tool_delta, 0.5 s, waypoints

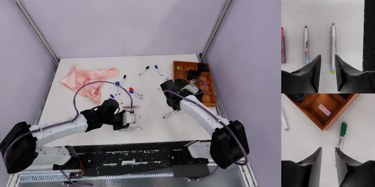R 200 749 422, 42 73 53, 60 22 -77, 26. L -78 780 297, 71 69 13, 6 12 -99, 26. Camera 864, 0 84 54, 100 0 0

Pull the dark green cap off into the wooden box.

R472532527485507510501 L500500500500500500501
